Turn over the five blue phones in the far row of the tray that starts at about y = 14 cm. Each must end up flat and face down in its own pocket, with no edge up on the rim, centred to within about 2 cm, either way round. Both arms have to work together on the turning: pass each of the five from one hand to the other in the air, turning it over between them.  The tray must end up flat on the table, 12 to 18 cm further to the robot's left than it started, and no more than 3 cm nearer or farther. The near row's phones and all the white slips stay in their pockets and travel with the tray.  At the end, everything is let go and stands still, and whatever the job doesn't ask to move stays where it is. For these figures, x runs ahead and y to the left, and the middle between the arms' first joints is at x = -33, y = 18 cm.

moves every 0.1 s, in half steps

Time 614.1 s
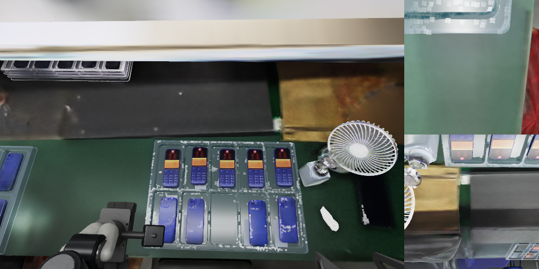C567 R552612242500582557400500501089e591608155 L446660251500600501496501400089e390574200

R500504500501502509500 L511502509
R504504502503504519500 L526500520
R506514502503506543500 L554504541502506501485
R506522502502508562500 L579504560504512502485
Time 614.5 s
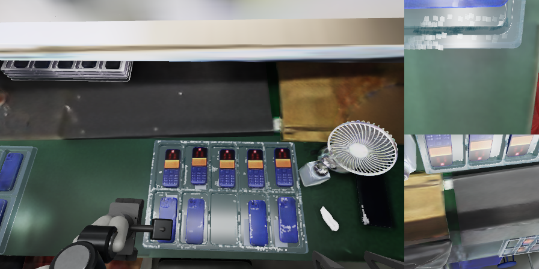C567 R551615243484581557402479502089e588613152 L452662256499600500494500400077e393577206

R508528508499508578483 L605504575507528503493e569526593
R506532511496508585483 L615506582508540506500e582516592
R500534520490506583493 L615502582511556509500
R493532525488502580500 L611500580515566511500
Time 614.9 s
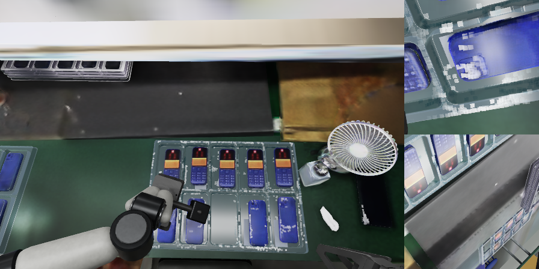C567 R550624245441562552431428509071e583624148 L472665272495600507464505407073e407582222

R487532536482500573500e493534525 L601506569515572511500
R486530542478502567500e500526535 L595508567514572513500
R478526551474502561500 L587510561513574514500
R473526558469502556500 L587510557514576513500
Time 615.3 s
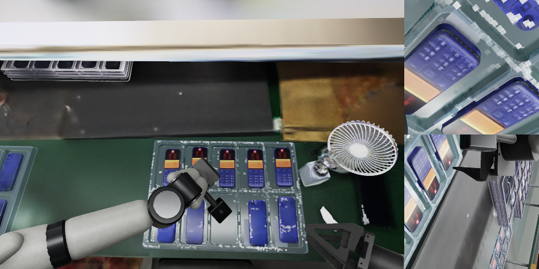C567 R544633253417536542472407526072e583628154 L488669285493598519421506439073e421584231

R463528565462502549500 L576514550514576513500
R461526570458504543500 L570514550517578512500
R463522567462506532500 L565518545517576512500
R471516564466508523500 L565524541515572511500
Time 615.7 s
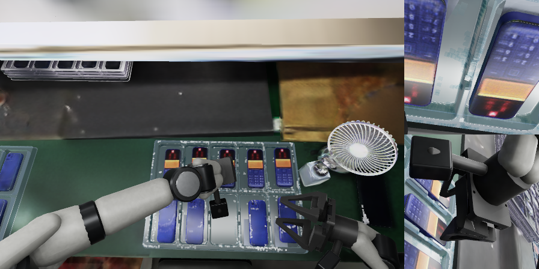C567 R535641263409523535498414552072e588625164 L498673293497596529401502483073e431585235

R481502549479508513500 L552534527510542507500
R491498535489506506500 L539542515504516502500
R499494522496504505500 L525538502501506498500
R503496512 L516522498
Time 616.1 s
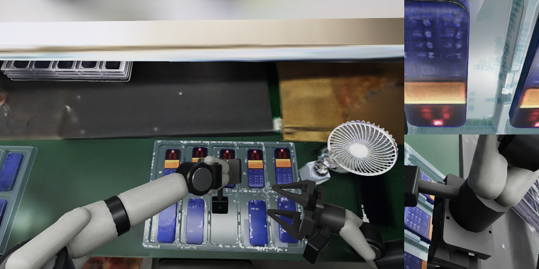C567 R532642269409522535504421561072e589623170 L504681297500594533400499502073e440590237

R507494509 L513504501
R506494507 L510498502
R506494507 L508498501
R506494507 L508498501
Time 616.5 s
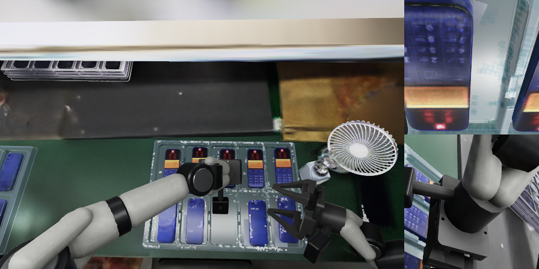C567 R532642269409521535505421561072e589623170 L505682297500594533400499502073e441590237

R504496506 L508498501
R503498503 L508498501
R503498503 L508498501
L506500501
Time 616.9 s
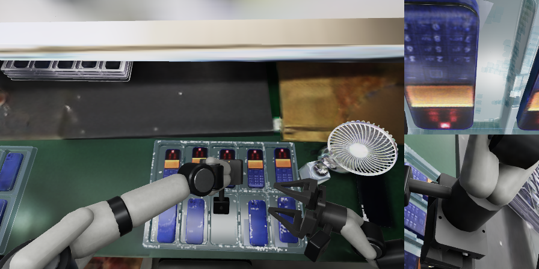C567 R532642270409521536506421561072e589624170 L506682297501594534400500503073e441591237

hold
hold
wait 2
R509500499500502500500
R518500499500504500500
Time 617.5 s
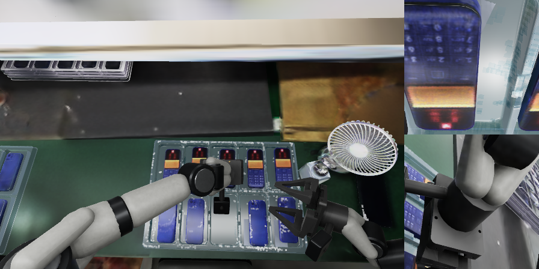C567 R533641270409521536506421561072e589623170 L506682297501594534400500503073e441591237

R522502499498506499500 L510498507
R521508496498506499500 L519498512
R512506497 L526514511
R504506495 L525532507
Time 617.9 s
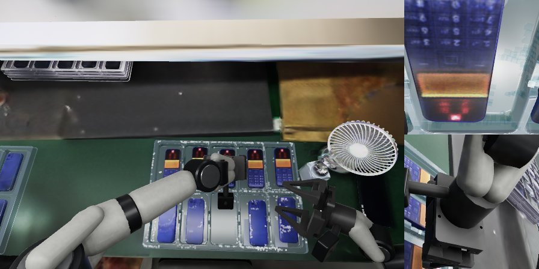C567 R537641271411521540508421560072e589624168 L508682301500594535400500502073e445592237

R502504496 L516534498
L509522493
L506506496
hold
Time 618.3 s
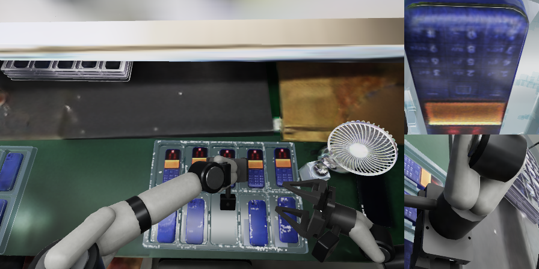C567 R537641270411521540508421561072e589623168 L510687300501594534400500503073e448595237

hold
hold
hold
hold
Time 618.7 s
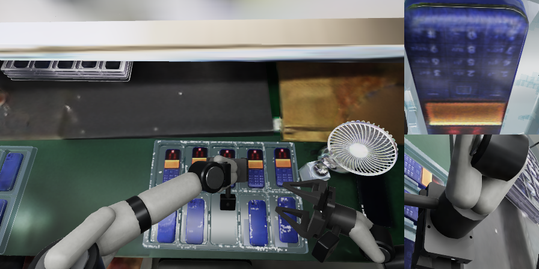C567 R537641270411521540508421561072e589623168 L510687300501594534400500503073e449595237

hold
L498502504500502500500
L499506508500504500500
L501508509
L504510506498504499500
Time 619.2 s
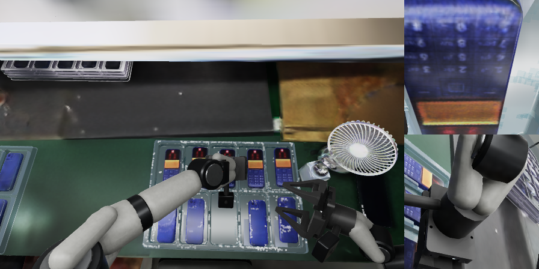C567 R537642270411521540508421561072e589623168 L510688302501594534400500505073e450596237

L506514502
L502518501
L502516496
L503508497
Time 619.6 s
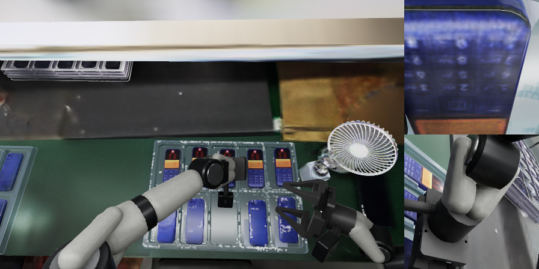C567 R537642270411521540508421561072e589623168 L510691302502594533400500506073e452597237

L503502499
L503502499500500500482
L503504499500500500482
L501506498500500500491
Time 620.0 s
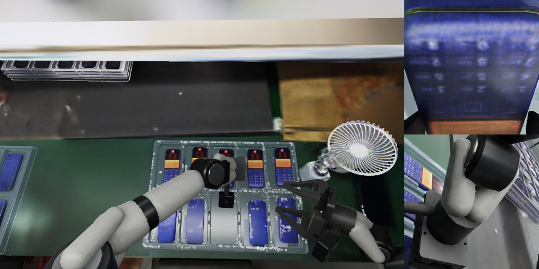C567 R537641270411521540508421561072e589623168 L511691302502594533400500506054e453597237

L498508499
L497508501
L497506501
L498502499500500500487
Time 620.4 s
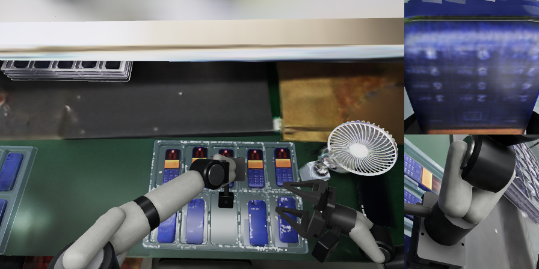C567 R537641270411521540508421561072e589623168 L511692302502594534400500506055e453598237

L498500499500500500487
L498502499501500503491
L500500500501500503491
L500500500500500500492
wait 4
L498488499
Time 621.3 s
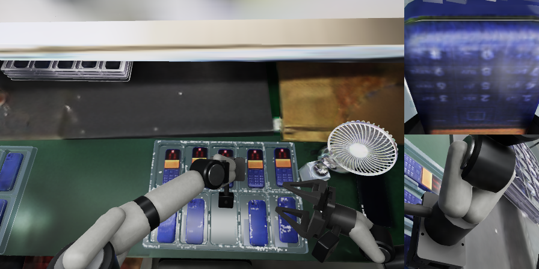C567 R537641270411521540508421561072e589623168 L511692302502594534400500506051e453598237

L498476499
L496444494500498496490
L485416496499496493490
L475410492490488474490
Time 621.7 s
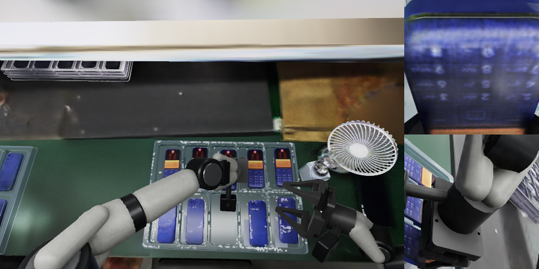C567 R537641270411521540508421561072e589623168 L512681298508595530400507506051e444592237

L469414491484478456490
L463430491480474446490
L464444489479474443490
R491500501 L472450484480474441490
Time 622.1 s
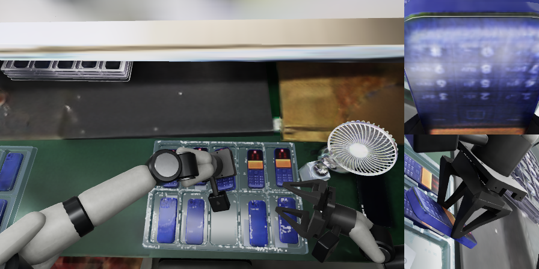C567 R537641270411521540508421561072e589623168 L508667295540589520411543487051e426588233

R485500500500498500500 L475458476477476442490
R465500500500496500500 L476460475475476441490
R449502502498494499500 L475458476475476441490
R429496504500492500500 L477462473475478441490
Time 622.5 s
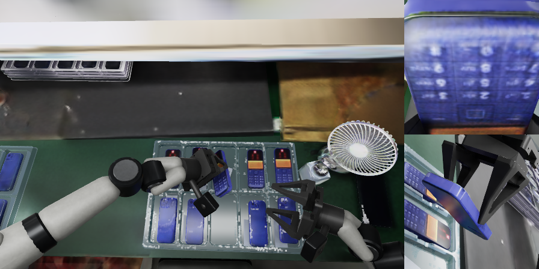C567 R530643270410522536506422562072e588625169 L504659290571569516439571464051e412592226

R419494507503492499500 L478464471478478440490
R413490504504492502500 L480466472478478440490
R416490508502492501500 L481468472476478440490
R430492507502492501500 L483470478479480447490
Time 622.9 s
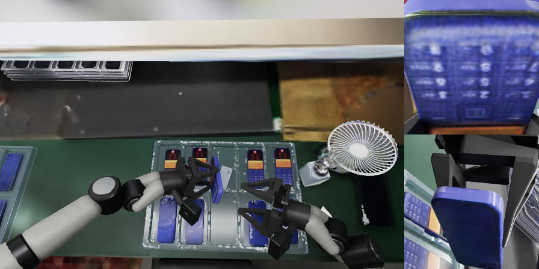C567 R513643270407521531503422562072e585629173 L501653284590538520478581445051e404597219

R440490507503494499500 L486474477482482455490
R459494504 L491476481487488468490
R471494501503496499500 L494478484493492480490
R487498501 L496482494498496490490
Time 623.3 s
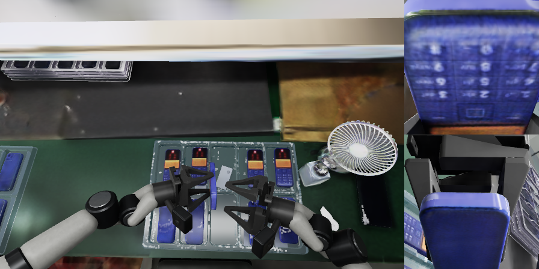C567 R506641271407520530502421561072e582631175 L500650280594523524497579439051e401601215

R493500501 L498490499
L497494501
L497494501
L497496501
L497494501
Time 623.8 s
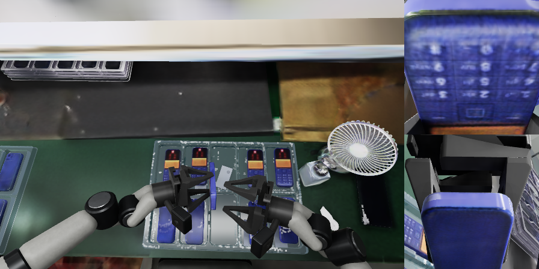C567 R506641271407521529501421561072e582631176 L500649280594522525497579438051e401600215

L499494502
L500496500
L502496501
L502496501
R496504505
R491506507
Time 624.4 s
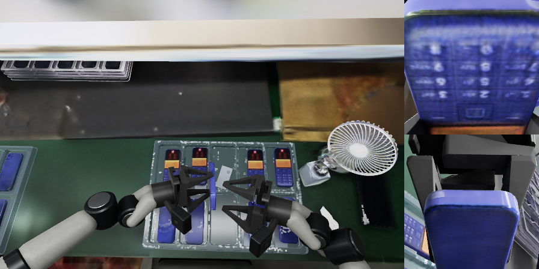C567 R505642271407521529501421561072e581632177 L500649280594522525498578438051e401600215

R476506511499498502500
R466506514498496504500
R471500512
R482496507
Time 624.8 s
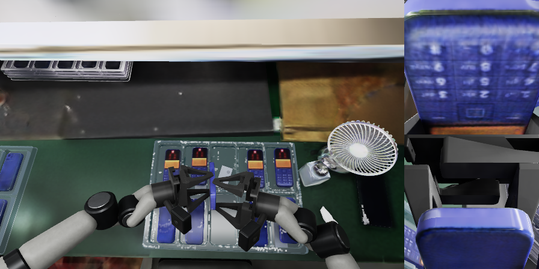C567 R499643273406520527501421562072e578635180 L500649280594522525498578438051e401600215

R490496502500500500471
R494498498499500502471
R500496500502500501484
R499496497502500501492
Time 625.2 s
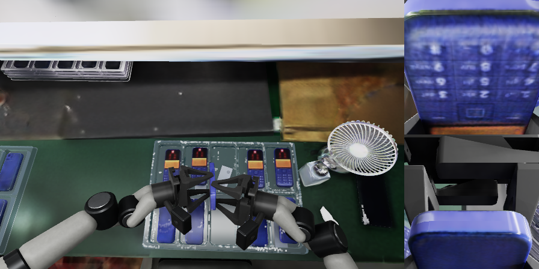C567 R499643274406520527501422562051e578635180 L500649280594522525498578438051e401600215

R499496497502500501492
R499496497502500501492
hold
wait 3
L499500502500500500521
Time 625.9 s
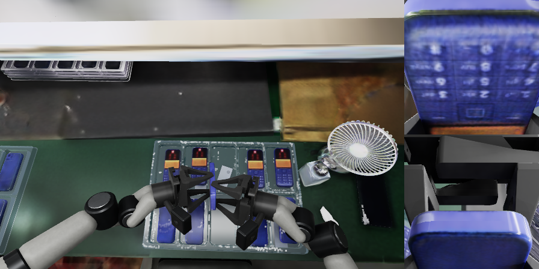C567 R499643273406520527501421562051e578635180 L500649280594522525498578438054e401600215

L497500501500500500521
L498502499500500500515
R503502503 L499504497
R503502503
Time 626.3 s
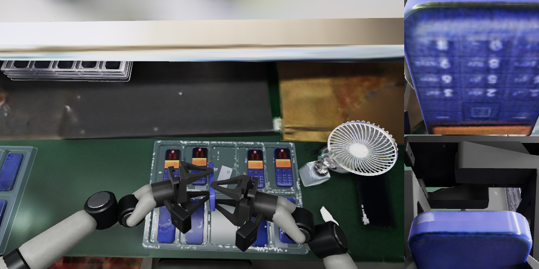C567 R498643273406520527501421561051e578635180 L500648280594521525498579438071e401600215

hold
hold
L487500499
L477500499
R501504507501498494490 L444496493
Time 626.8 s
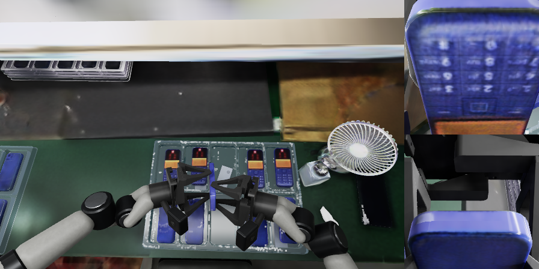C567 R499644273406521527501421562051e578635180 L497648279595521523498578438071e399599214

R503506514503496488490 L418488489
R504514521512490468490 L410478477
R505520524516484452490 L421464466
R510522526520480443490 L450466470
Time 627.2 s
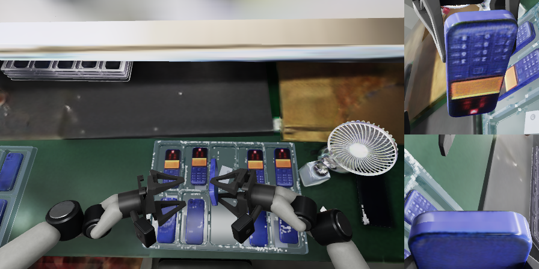C567 R500648277412541522476420555051e579631187 L482644273595522524498578438071e393591207

R514526528523478436490 L467478481
R513532530522478433490 L487488490
R513534530521478435490 L500492496
R514538532522478433490 L499496502
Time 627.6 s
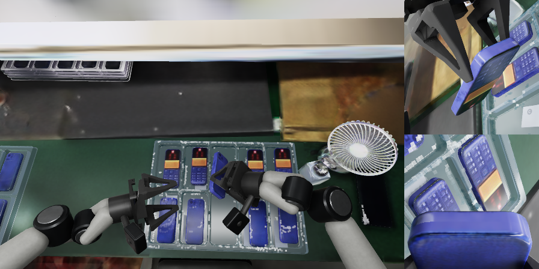C567 R503655281433572519438432538051e579626197 L479642271595522524498578438071e391588205

R514540532524480434490 L499496502
R514540532523480436490 L499496502
R515544530521478435490 L499496502
R517550531521478435490
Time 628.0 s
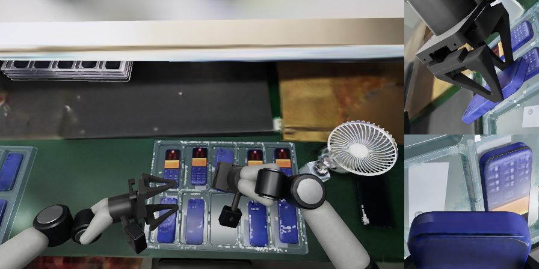C567 R507667287470592524408465518051e574623206 L479642272595522525498578438071e391588205

R514552534523480436490
R512566533516486452490
R507578529511490470490 Le496508494
R505562519506496487490 Le496510494
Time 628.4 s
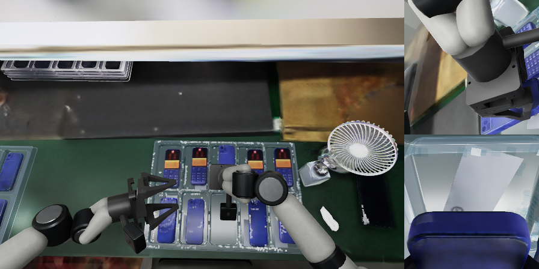C567 R511682294502594534400500504051e565626212 L479640272595520525499579439071e391588204

R497542507 L499508497
R492518503 L498512495
R497506503 L498506499
hold
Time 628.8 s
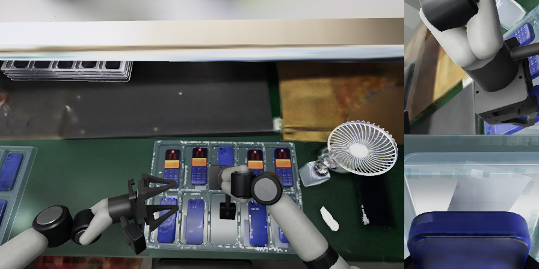C567 R510686294501594534400500504051e563628212 L479641271595521524499578438071e391588204

hold
hold
hold
hold
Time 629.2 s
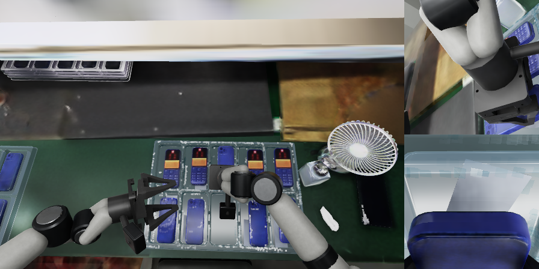C567 R510686295502594534400500504051e563628212 L479641272595521525499578438071e391589204

hold
R496504498
R493508497
R491512496
R491512496
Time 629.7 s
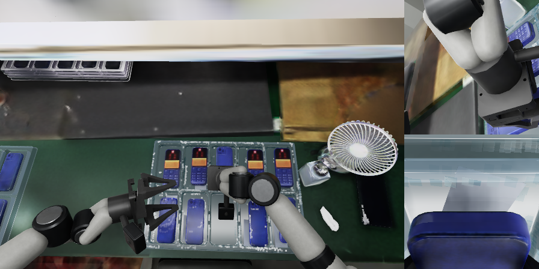C567 R509687294502594534400501503051e562629212 L479641272595521525499578438071e391589204

R494514498
R496518498
R498520499
R498518499
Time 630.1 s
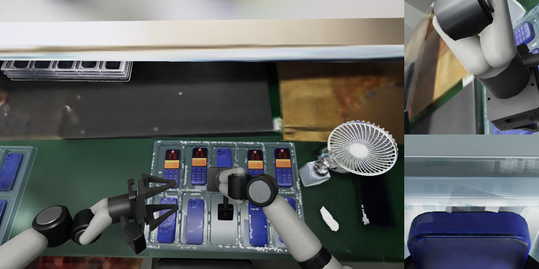C567 R509690294502594534400501503051e561630211 L479641272595521525499578438071e391589204

R496512498
R496510498
R498508499500502500514
R500504500500502500512
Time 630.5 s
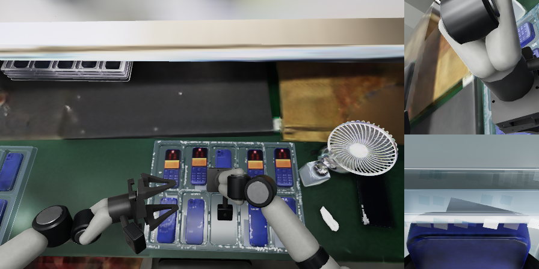C567 R509692294502594534400501503057e561630211 L479641272595521525499578438071e391589204

R498500499500502500509
hold
hold
hold
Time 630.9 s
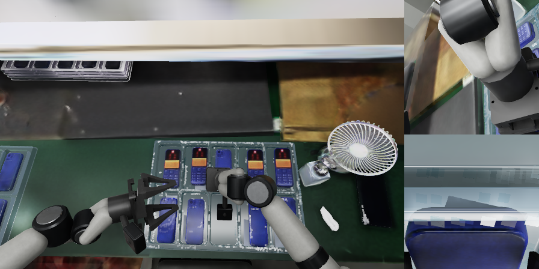C567 R509692294502594534400500503062e561630211 L479641272595521525499578438071e391589204

hold
hold
hold
hold
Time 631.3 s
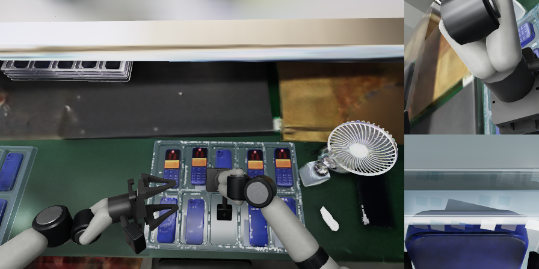C567 R509692294502594534400501504062e561630211 L479641272595521525499578438071e391589204

hold
R500484500 L506506511
R500468500 L509514524501500503500
R503446499501502509500 L519536547508506521500
R505432498497504518500 L530552563515514537500
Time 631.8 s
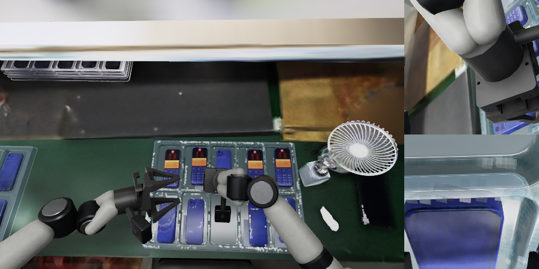C567 R507685292496595532400495505062e563630210 L480648277592531523488579440071e393591208

R513434495490514539500 L531550565523522553500
R514444487482520558500 L530542561529526565500
R517454481480524567500 L526540557531528570500
R511460474477524569500 L523542553530528572500
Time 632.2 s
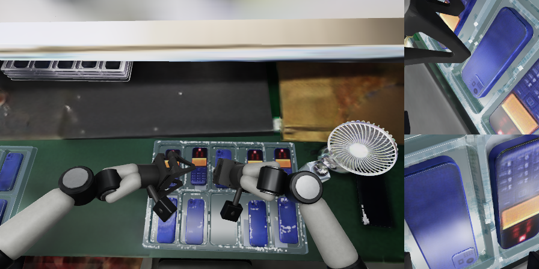C567 R508673291466591525410461519062e569629206 L484658287576563516448574458071e400592217

R511458470476524570511 L522544546530528572500
R513450471478524571511 L523546538528528571500
R514450467479524569506 L520546535528528571500
R513448464479524569500 L519544532530528572500
